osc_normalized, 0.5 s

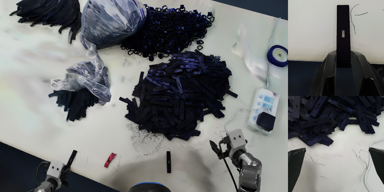R 290 -281 157, 72 29 -63, 35 -94 -2, 82. L 194 355 11, 65 -20 -73, -31 -95 -2, 18. Camera 67 25 993, 44 0 -90, 1 -100 1

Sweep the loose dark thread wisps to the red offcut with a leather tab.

[0.000, 0.000, 0.000, 0.000, 0.000, 0.000, -1.00, -0.051, -0.203, 0.005, 0.009, 0.010, 0.166, 0.69]
